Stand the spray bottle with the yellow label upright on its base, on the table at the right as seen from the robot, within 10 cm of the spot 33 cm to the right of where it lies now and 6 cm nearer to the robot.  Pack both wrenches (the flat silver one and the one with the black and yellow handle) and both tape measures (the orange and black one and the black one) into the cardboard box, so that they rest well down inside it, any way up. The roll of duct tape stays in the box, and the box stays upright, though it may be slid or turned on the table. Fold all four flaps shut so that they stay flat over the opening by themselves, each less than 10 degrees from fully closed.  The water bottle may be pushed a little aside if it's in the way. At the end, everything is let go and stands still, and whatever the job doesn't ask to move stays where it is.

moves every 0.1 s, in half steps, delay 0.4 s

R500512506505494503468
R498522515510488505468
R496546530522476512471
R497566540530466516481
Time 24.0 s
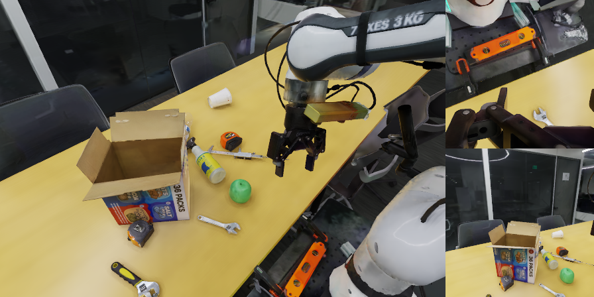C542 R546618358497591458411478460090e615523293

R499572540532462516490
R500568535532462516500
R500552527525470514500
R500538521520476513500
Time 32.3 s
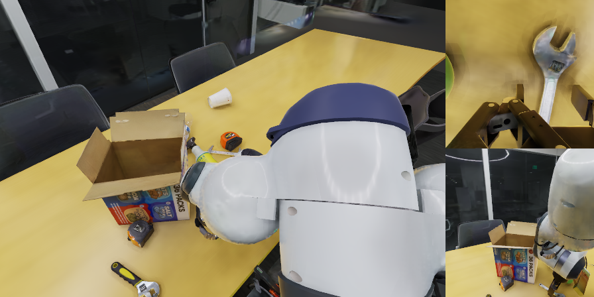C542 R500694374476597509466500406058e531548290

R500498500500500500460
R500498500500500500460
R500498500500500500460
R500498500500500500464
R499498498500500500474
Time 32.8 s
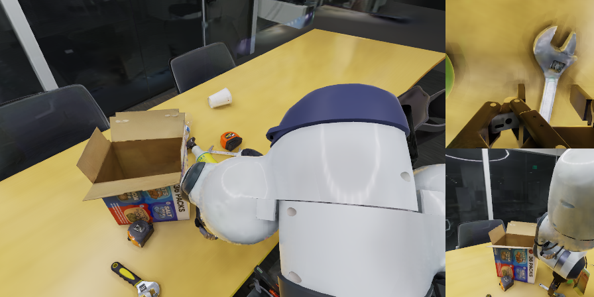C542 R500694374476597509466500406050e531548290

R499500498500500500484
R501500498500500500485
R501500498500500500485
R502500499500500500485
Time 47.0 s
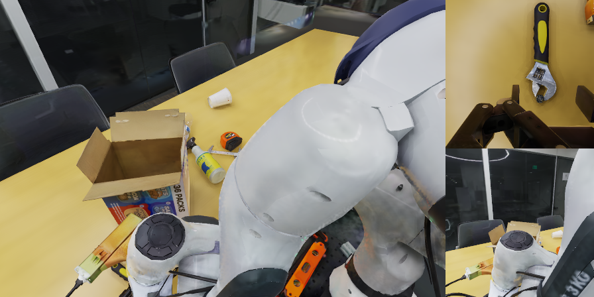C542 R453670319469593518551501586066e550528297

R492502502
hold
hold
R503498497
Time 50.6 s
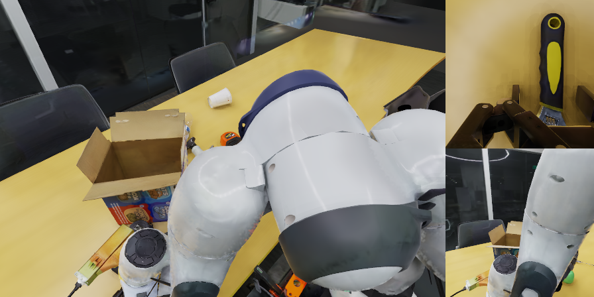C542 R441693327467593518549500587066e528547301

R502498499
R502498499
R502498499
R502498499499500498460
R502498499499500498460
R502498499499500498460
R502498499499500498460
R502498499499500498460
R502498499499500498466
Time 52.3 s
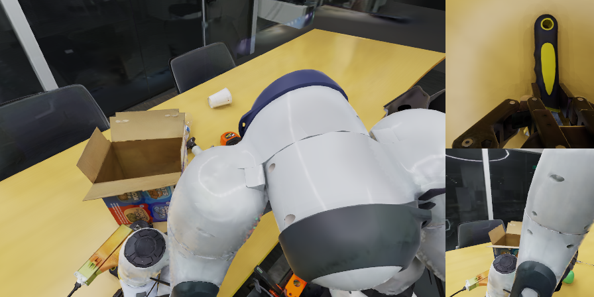C542 R441693327468593518549500587026e528547301

R509460495
R516414491501504502490
R525374486501510502490
R530338481501522502490
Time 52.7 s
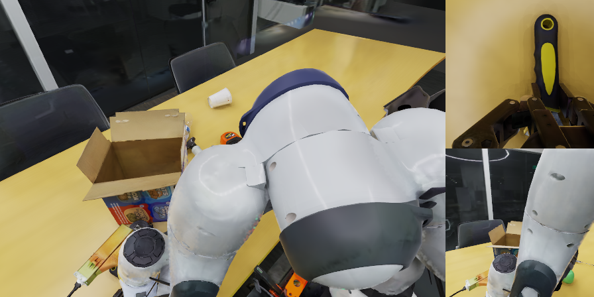C542 R441692326468593518549500587026e528546301

R531318472497532503490
R528312467495546504490e645404483
R524314468493554504490
R516316477493564506490
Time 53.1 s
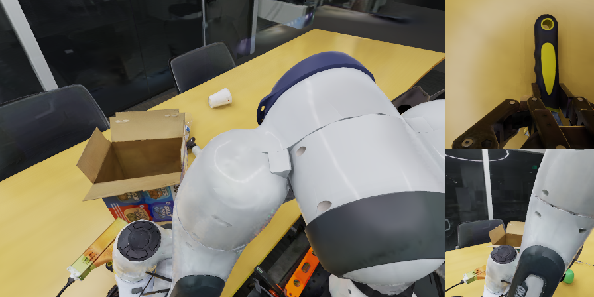C542 R441682326468593520551499586026e535540299

R508314483492570509490
R496318485493578510490
R488322487493584512490e557478510
R483342490496588514490e532494480
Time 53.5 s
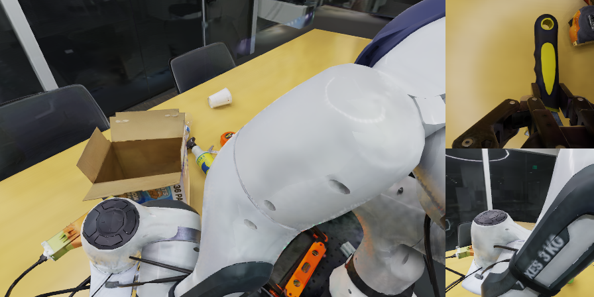C542 R444655322474593525567499574026e554527296

R476360495500590513490
R473388500500592515490
R469406509504592515490
R466424533508592514490
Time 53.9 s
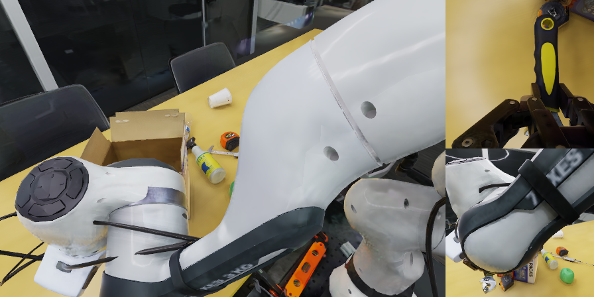C542 R447631320485595528590502543026e565521300

R465436552510592514490
R464444575510592514490
R462452590510592512490
R463458609510592512490
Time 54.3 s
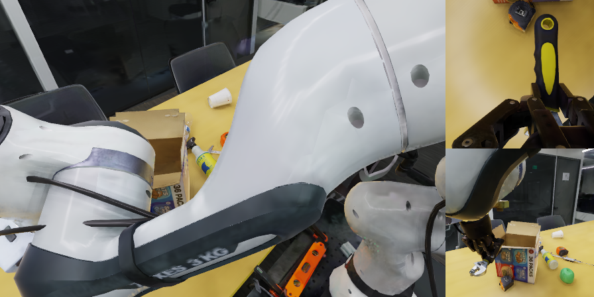C542 R448618320498596527600503499026e565521297

R463462623510592512490
R462466640509592510490
R463470650511592509490
R462474661510590507490
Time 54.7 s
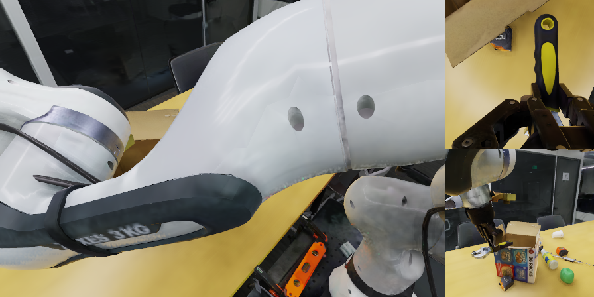C542 R448613332509597524589503455026e558526292

R461480668512588505490
R460484662512584505490
R460488655511580503490
R459490633513568500490
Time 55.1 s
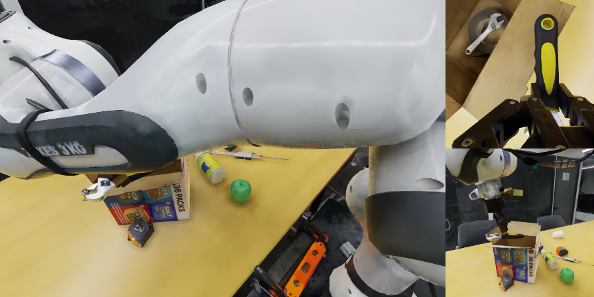C542 R448611354517597515560502420026e546531296

R458492612512560499490
R457496581514546498490
R459498558516534497490
R461500532516522497490
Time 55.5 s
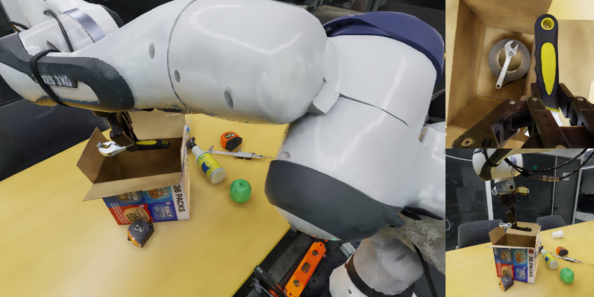C542 R449609379519598504521499402026e534539307

R462500513515514496490
R465500502513508496490
R467500501514506498490
R470502503514506498490
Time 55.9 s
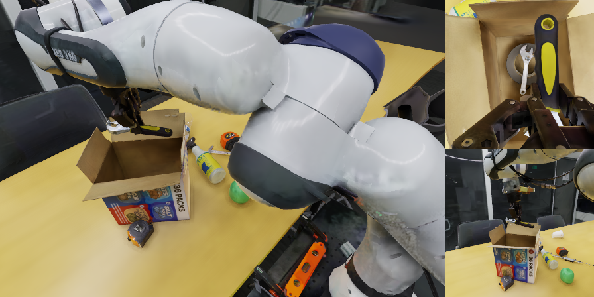C542 R448608393520598498500498400026e527545318

R472502504514506498490
R476504505512504499490
R485504506508502500490
R494502508506502500490
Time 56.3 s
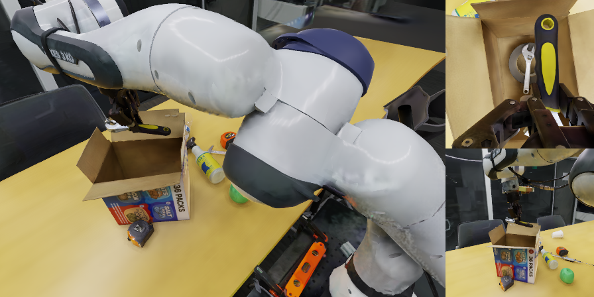C542 R447608393521598499497499400026e525547320

R498498509
R500496508
R500494506
R501496504
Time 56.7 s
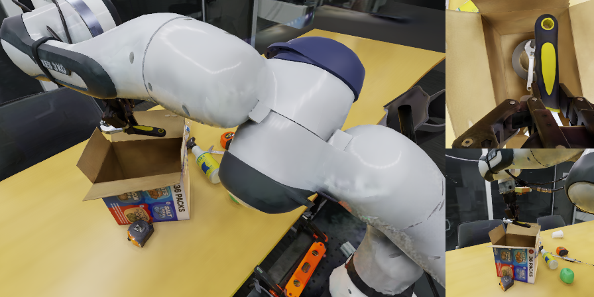C542 R443609393522598502495504400026e524549319

hold
hold
R501502496
R501502496
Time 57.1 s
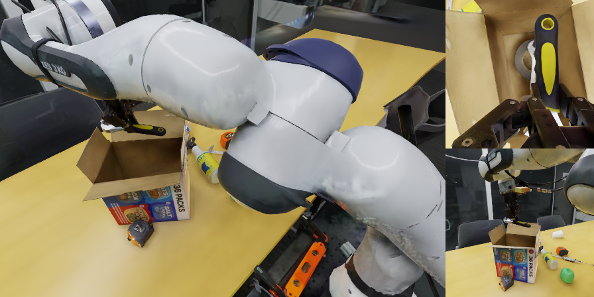C542 R443608394521598504495505400026e524549319

R503502495
R503502495
R503502497
R503502497
R504500499
hold
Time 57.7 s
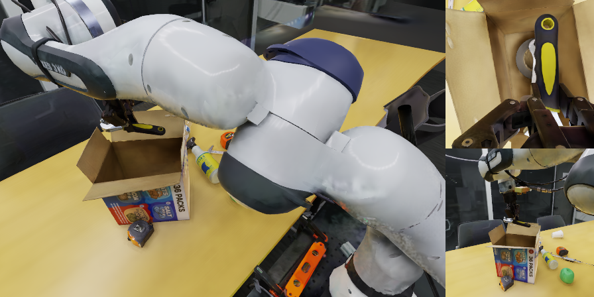C542 R443608394521598504495505400026e524549319

hold
hold
hold
hold
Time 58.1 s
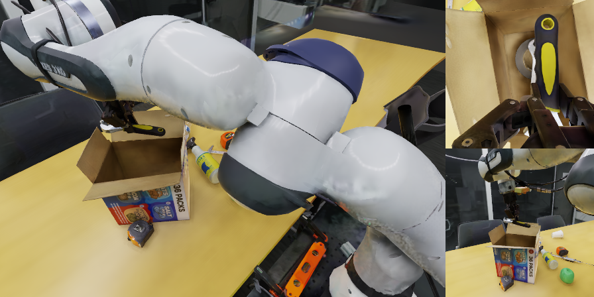C542 R443609394521598504495505400026e524549319

Re516480518
Re532462539
Re543452556
R496496495
R499490498497504503490
R502492501
hold
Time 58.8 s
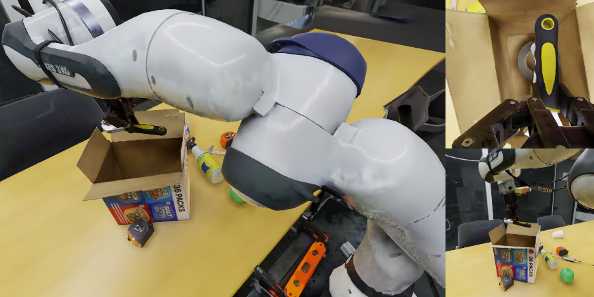C542 R444609394522597506497507400026e525547321

R498510501
R499512502
R499508504
R500504508
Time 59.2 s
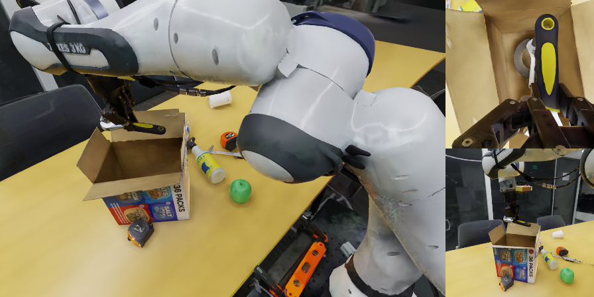C542 R444607394520598503495504400026e530542326

R498502509
R498502507
R497502505
R497500503
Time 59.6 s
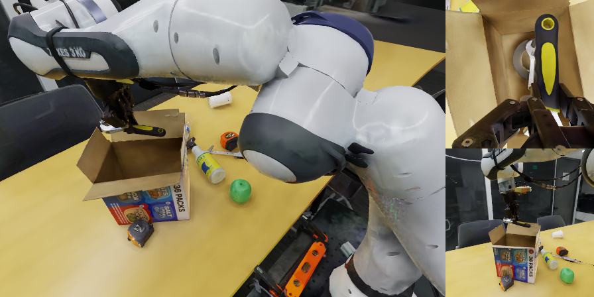C542 R444608393521598503495504400026e530542326

R496500501
R496500501
R496498501
R496498501
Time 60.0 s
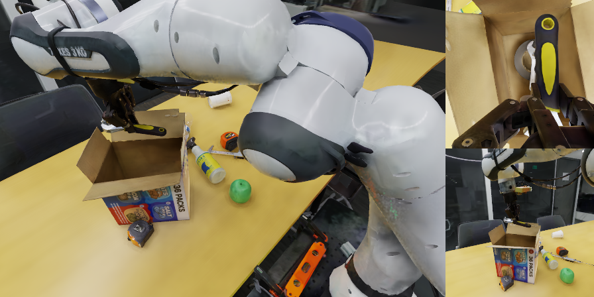C542 R444609393521598503495505400026e530542326

R499498502
R499516502
R501534504
R499574504
R503606503
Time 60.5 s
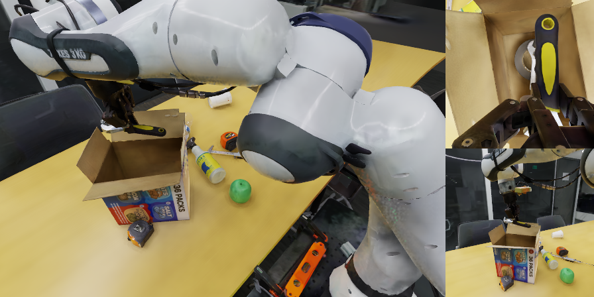C542 R443609393521598504495505400026e529543326

R504632499
R507642494
R507636490494498502490
R511628488494498502490
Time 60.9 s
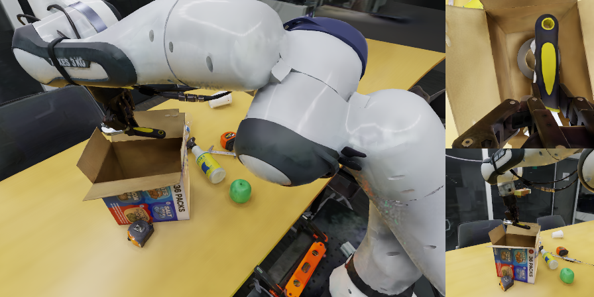C542 R443614395522597506495507400026e528544326

R513616488493496504490
R513608488493498504490
R513604488493498504490
R513604488495498504490
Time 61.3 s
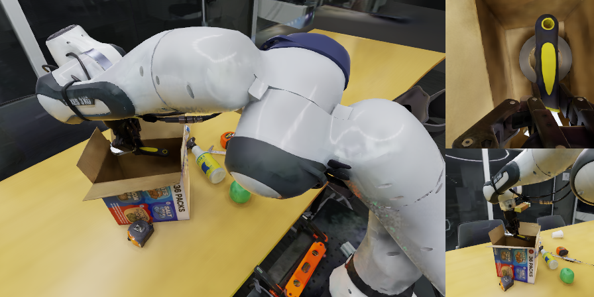C542 R442634397523597506494508400026e524548324

R513606488495498504490
R514606490494498502490
R514594492494498502490
R513582494494498502490
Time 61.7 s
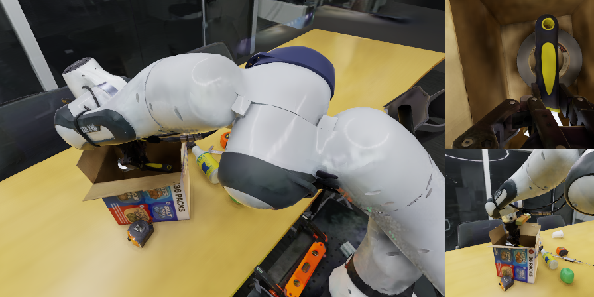C542 R443651397522597506495507400026e521553324

R508558493493498504490
R508538491493500504490
R506520492493500504518
R505508490493500504518
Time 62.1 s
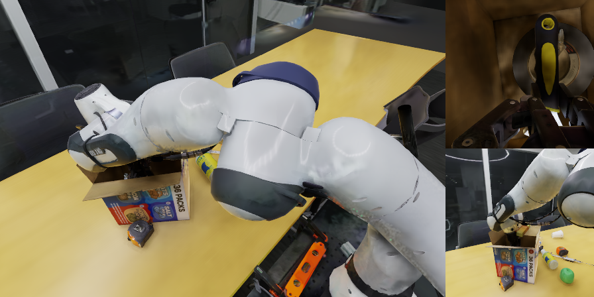C542 R444666396523597506495508400026e518558323

R505502490493498504518
R505502490493498504511
R507502488493498504500
R507502488493500504500
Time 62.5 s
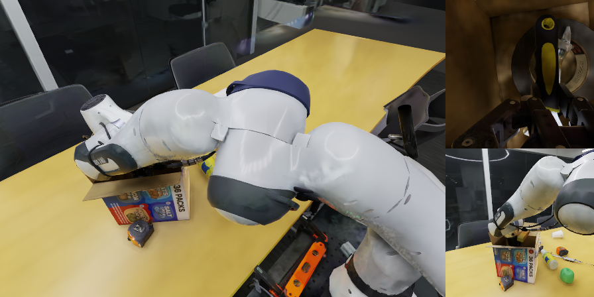C542 R444672397523597506495508400029e517561324

R509502489494500502500
R509502489
R507500490
R504498493
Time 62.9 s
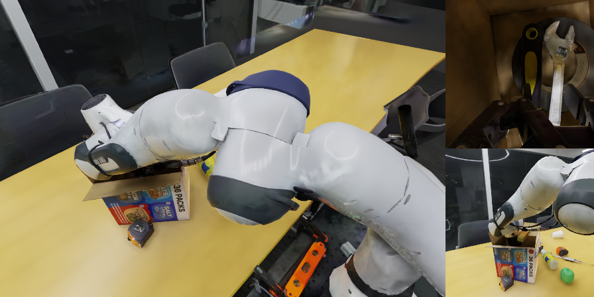C542 R444672397522597506496507400044e517561324

R503498495
hold
hold
hold
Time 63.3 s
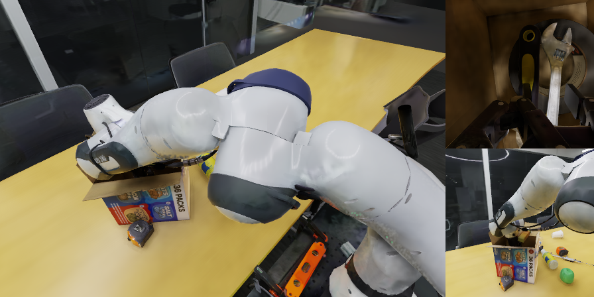C542 R445673396522598504496505400044e517560324

hold
hold
R499480502
R498462501
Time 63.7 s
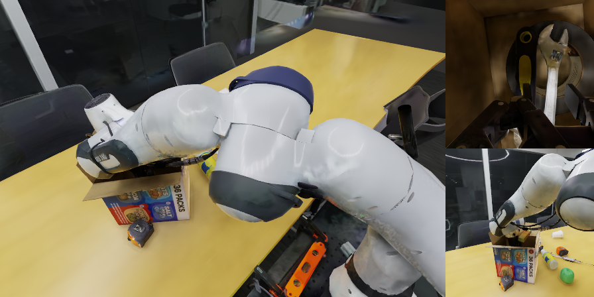C542 R445672395521598503496504400044e518559324

R498418499
R499380498
R505350496
R507332494
R507330494502502493500
R507332494502502493500
R507338494504504493500
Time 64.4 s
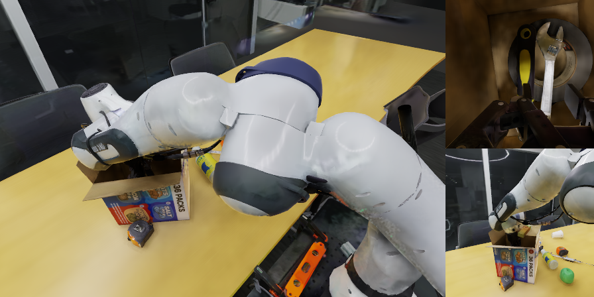C542 R443663395519598503496504400044e520555324

R507340494506504492500
R514360461511492486540
R520380425515480481540
R527428378520464475540
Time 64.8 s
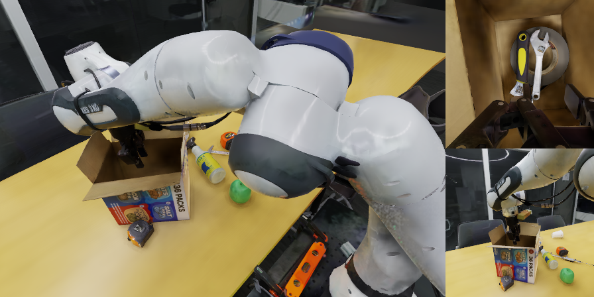C542 R443638394517598502498502400044e526546324

R534466346523452470534
R546498330524444468525
R555510330522440469516
R557516338523436472507
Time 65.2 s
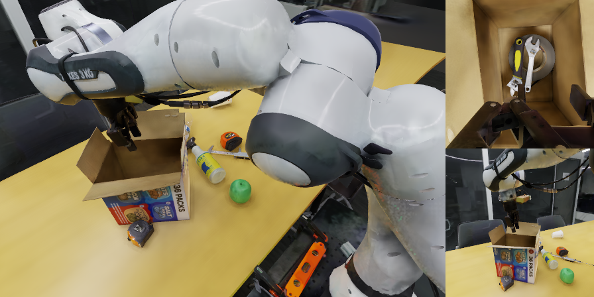C542 R443618388520598505505504400060e532540321

R553516347524434474500
R546526357524430476500
R537536364524426476500
R518562399527424478500
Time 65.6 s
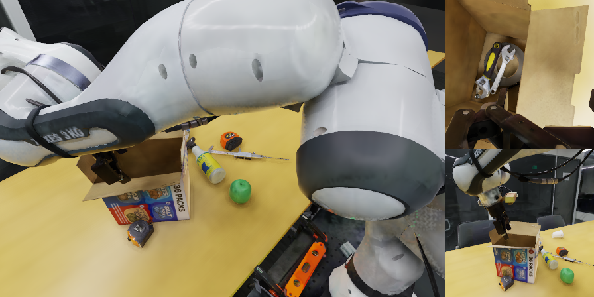C542 R447617361530593523535512407090e539534308

R503582430529424479500
R480608495528432483500
R462628547529438485500
R445640583525446484500
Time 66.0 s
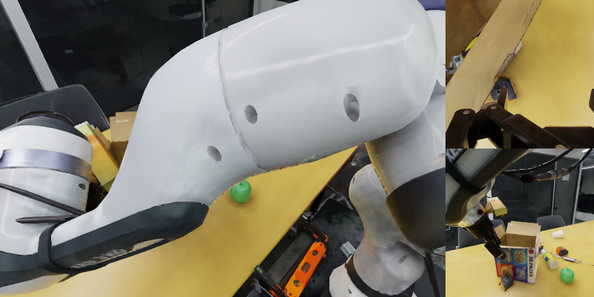C542 R453623336529585545569514429089e547530298

R436646596520452484500
R431640593516460483500
R430632587513464482500
R434610573512472484500
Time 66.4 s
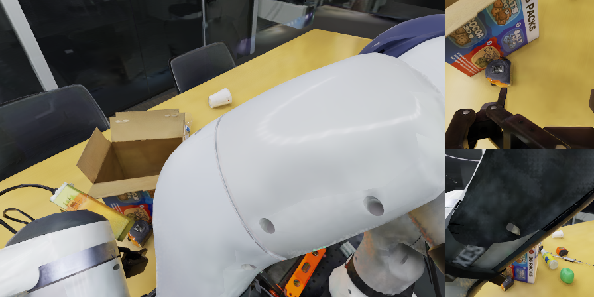C542 R451640329516577562591513461089e547533291

R433592563513476486500
R437564549512482490500
R445546539510486493500
R454522528509492495500
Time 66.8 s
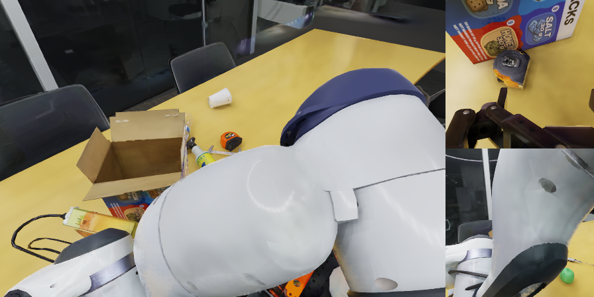C542 R445663341508573568598506482089e536543288

R462506521508496498500
R468496520508498500500
R472492519507498502500
R476494519507500502500
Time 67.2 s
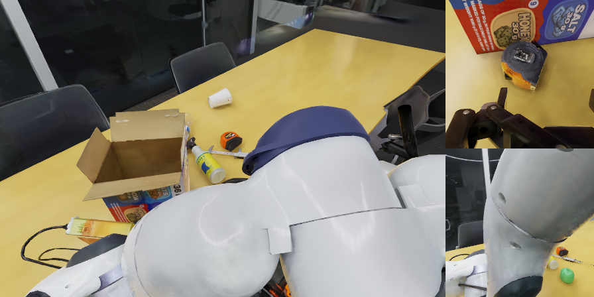C542 R441675346507572569600500491089e529552288

R478494519509500502500
R482496518508500500500
R487496514506500500500
R495496510
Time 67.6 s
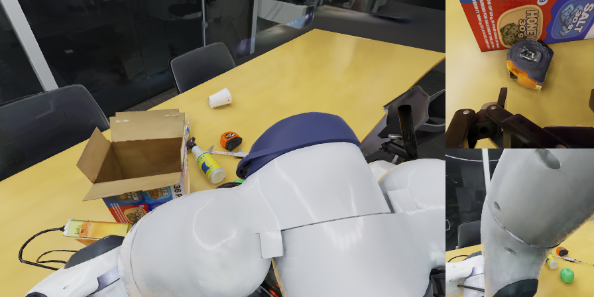C542 R439676346506572569600499492089e527553288

R500494506
R503494503
R504494501
R504496499
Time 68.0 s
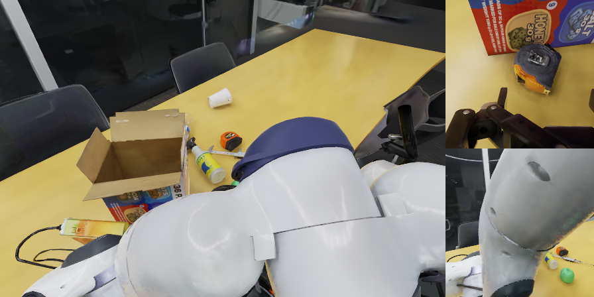C542 R436676348505571571600500493089e526555288

R504496499
R503498497
R503498497
R503498497
